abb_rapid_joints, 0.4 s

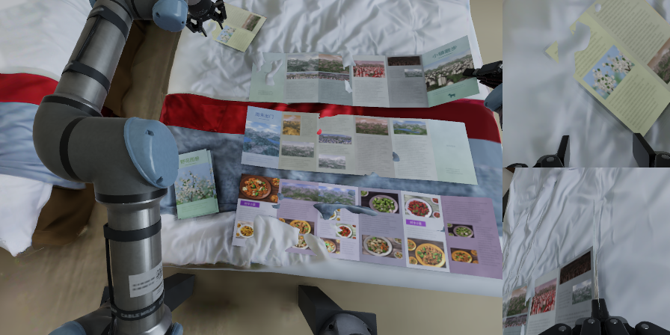R joints -120 -151 -54 -41 142 -3, 806 -681 106, 61 56 -56, 0 -71 -70, 2. L joints -89 -153 -32 -70 83 -20, 940 155 115, 27 -12 -95, 31 -93 21, 60. Camera 256 -61 738, 29 6 -96, 8 -100 -4
T_ROB_R: MoveAbsJ [-120.1,-151.3,-53.9,-40.7,142.2,-2.6], vmax, fine, tool0;
T_ROB_R: g_MoveTo 2.2;
T_ROB_L: MoveAbsJ [-88.9,-152.7,-31.8,-69.9,82.6,-19.8], vmax, fine, tool0;
T_ROB_L: g_MoveTo 60.3;

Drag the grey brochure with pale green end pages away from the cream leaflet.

T_ROB_R: MoveAbsJ [-123.7,-157.1,-41.5,-51.9,143.5,-8.0], vmax, fine, tool0;
T_ROB_R: g_MoveTo 0.0;
T_ROB_L: g_MoveTo 59.6;
